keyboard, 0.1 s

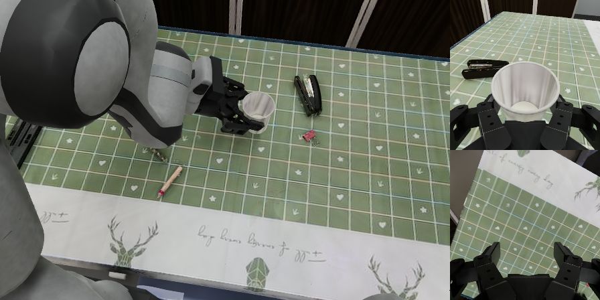R 561 523 257, 1 100 1, -96 1 -29, 70. L 68 713 471, 87 50 4, 7 -3 -100, 61. Camera 812, 0 89 46, 100 0 0

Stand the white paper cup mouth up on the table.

L> f5 x1
